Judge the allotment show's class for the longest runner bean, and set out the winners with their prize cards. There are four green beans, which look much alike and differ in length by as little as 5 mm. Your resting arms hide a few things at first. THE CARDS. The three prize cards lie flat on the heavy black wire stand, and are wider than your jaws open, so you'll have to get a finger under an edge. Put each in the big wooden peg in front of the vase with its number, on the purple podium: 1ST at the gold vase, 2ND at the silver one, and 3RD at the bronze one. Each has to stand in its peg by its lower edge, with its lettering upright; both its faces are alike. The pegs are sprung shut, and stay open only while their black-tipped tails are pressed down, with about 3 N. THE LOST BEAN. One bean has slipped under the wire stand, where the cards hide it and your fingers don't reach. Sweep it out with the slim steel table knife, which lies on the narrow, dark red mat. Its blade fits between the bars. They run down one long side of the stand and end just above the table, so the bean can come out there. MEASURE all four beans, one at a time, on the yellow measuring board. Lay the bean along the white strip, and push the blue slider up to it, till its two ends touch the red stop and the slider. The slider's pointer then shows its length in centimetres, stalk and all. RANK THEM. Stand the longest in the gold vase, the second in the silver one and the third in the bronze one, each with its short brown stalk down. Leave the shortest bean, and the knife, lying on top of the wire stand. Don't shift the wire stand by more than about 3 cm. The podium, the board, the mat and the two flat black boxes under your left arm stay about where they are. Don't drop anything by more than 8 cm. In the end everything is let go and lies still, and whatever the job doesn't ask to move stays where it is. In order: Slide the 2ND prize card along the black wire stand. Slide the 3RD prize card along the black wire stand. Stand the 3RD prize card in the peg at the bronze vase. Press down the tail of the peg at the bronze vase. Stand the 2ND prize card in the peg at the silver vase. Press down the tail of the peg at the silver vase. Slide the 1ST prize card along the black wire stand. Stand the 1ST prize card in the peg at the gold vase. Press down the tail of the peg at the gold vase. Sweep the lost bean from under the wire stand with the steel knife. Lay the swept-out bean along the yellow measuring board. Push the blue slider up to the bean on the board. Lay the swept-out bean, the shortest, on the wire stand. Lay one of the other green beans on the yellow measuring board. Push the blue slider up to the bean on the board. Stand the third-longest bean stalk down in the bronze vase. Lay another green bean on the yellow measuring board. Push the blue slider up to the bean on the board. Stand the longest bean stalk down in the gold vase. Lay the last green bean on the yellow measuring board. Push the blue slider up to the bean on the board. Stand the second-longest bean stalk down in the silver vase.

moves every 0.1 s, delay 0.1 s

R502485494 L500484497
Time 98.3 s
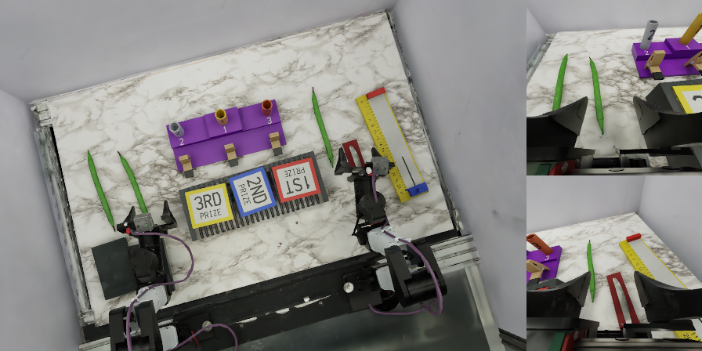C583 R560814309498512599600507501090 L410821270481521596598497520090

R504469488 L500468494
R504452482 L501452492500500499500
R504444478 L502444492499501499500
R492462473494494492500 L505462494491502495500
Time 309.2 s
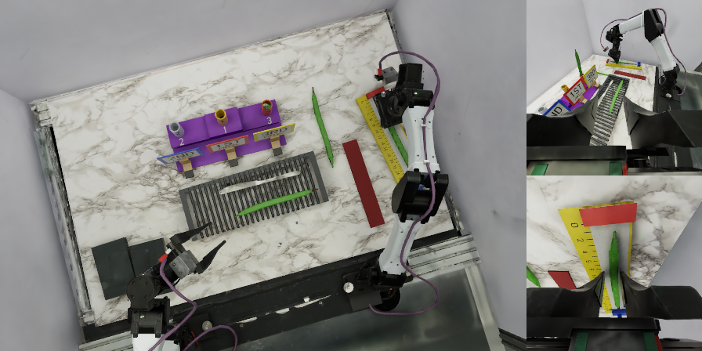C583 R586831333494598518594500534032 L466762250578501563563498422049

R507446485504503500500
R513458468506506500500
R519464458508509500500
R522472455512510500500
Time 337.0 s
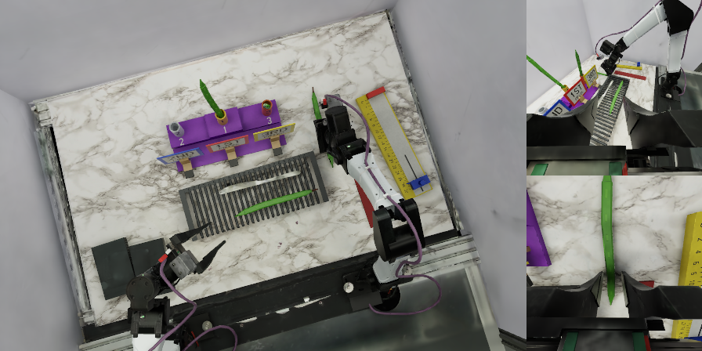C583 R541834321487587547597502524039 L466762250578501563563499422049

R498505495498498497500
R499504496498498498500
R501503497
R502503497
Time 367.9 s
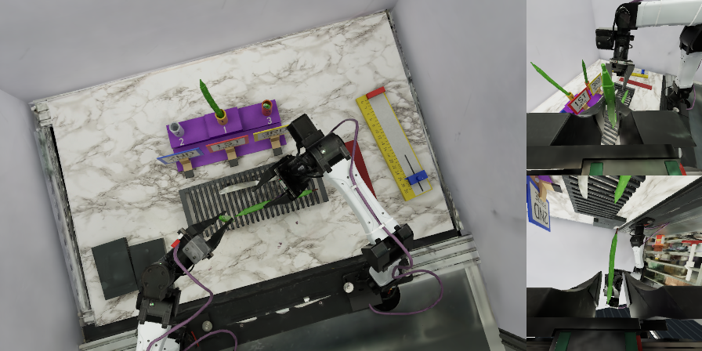C583 R492775273435566462559511420044 L471753261571499570570498429017

R527496520543498511500 L435470548492462498490
R524498524544498511500 L430473553491459498490
R514501520533498508500 L429479558491459498490
R505503517523498505500 L429483561491459498490
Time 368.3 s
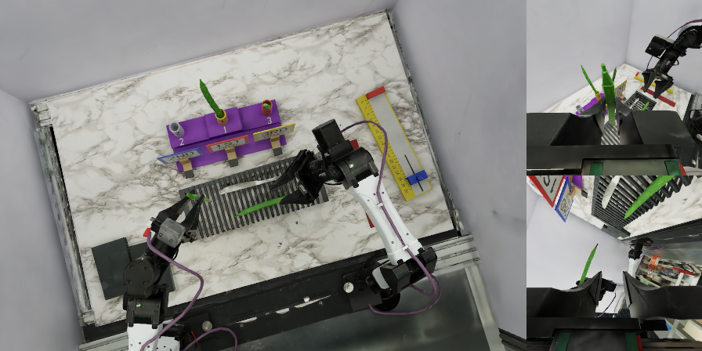C583 R502773276430569484556541428044 L455741274545499589589497455017

R499503512514498503500 L437489562493465498490
R498505508509498502500 L445494561495470498490
R499505505507499501500 L453500560497477498490
R499505504506499501500 L459500560499481498490
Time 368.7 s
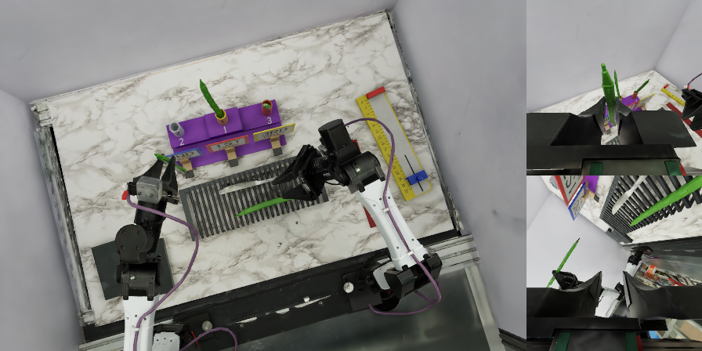C583 R503772279428569491556550434044 L440737295515503599599494485017

R500504503505499500500 L463497560501484499490
R500500501504499501500 L465494561503485499490
R500497500503499501500 L469499555504487499490
R500497499 L471506549505488499490
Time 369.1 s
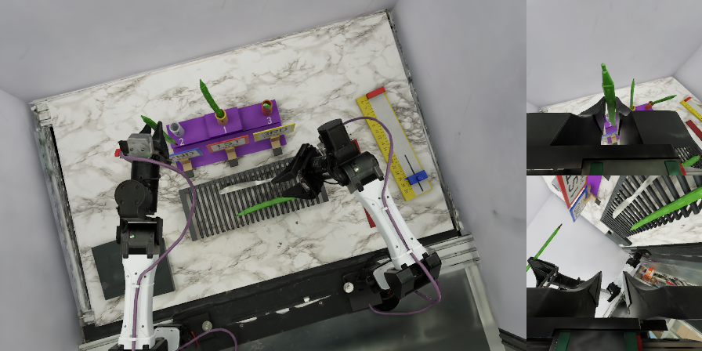C583 R503774280428569493556553436044 L432741314501506600600494500017

R500498499 L476519534505491499490
L481526523505493499490
L485528514506495500490
L488534510505495500490
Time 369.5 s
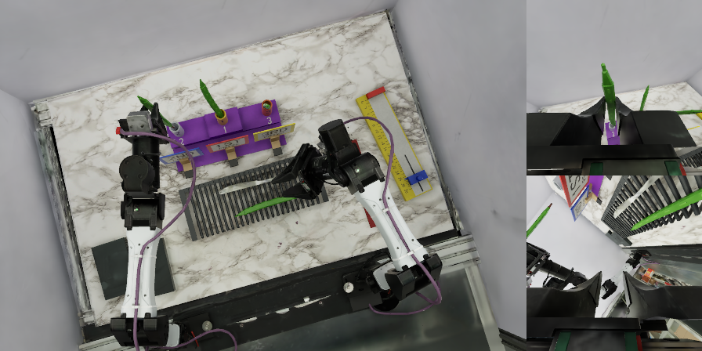C583 R503774280427569494556554437044 L428749325494506600600494506017

L489524508504496500490
L490512507503497500490
L492499504504498500490
L492493502504498500490
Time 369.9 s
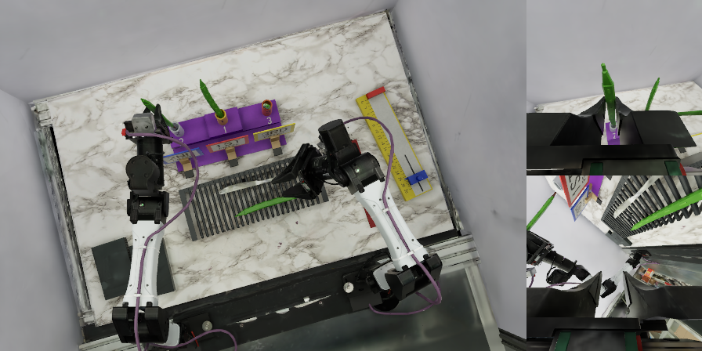C583 R503774280427569494556554437044 L427759327492505600599494509017

L492496501503498500490
L492499501
L493500501
L494502501
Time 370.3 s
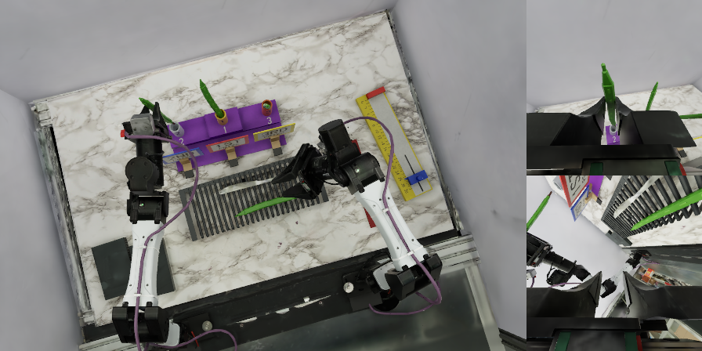C583 R503774280427569494556554437044 L426757327491502600599494509017

L496504500
L499504501
L500504501
L501503501
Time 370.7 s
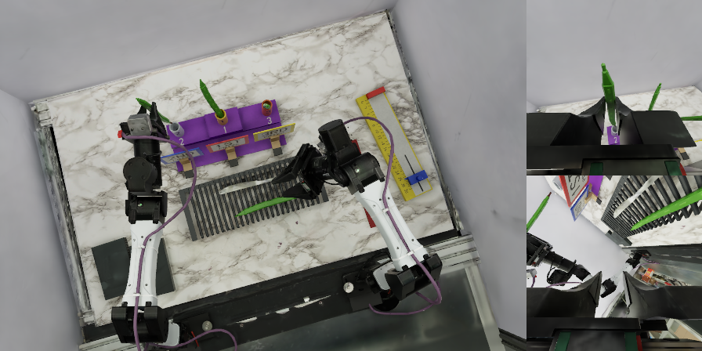C583 R503774280428569494556554437044 L424757327490501599599493510017

L501502500
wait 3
L501505500
L501509499
L501513499
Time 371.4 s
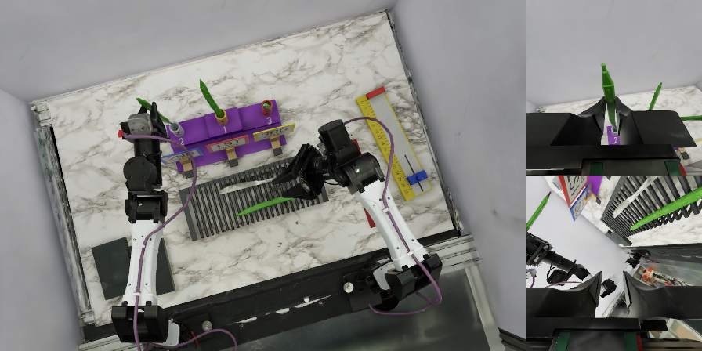C583 R503774279428569493556553437044 L424758327490502599599494510017

L502513499
L502511500
L503510501
L504510501
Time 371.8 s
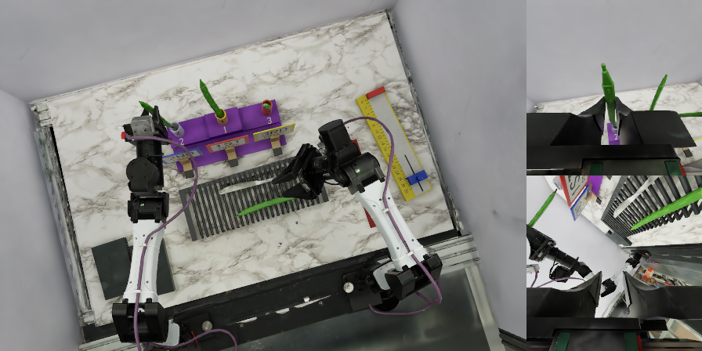C583 R503774280428569494556554437044 L424764327490504599599494511017

L505511502
L505512501
L505511501
L506514501
